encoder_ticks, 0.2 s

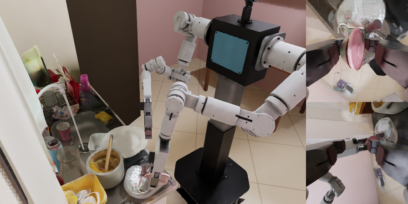R joints 114 -95 66 100 43 -57 -121, 602 31 227, 50 83 -25, -15 -20 -97, 86. L joints -145 -96 142 -62 -37 92 -10, 664 157 48, 14 -11 -98, -64 -77 0, 60. Torso joints 349. Base. Camera 1033 711 945, -46 -68 -56, -83 56 0
3344,967,2797,3189,2541,1402,666,86,400,959,3664,1347,1624,3094,1929,60,349,0,0,2048

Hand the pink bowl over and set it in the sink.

3344,967,2797,3189,2541,1402,666,85,401,958,3665,1345,1625,3094,1926,15,349,0,0,2048
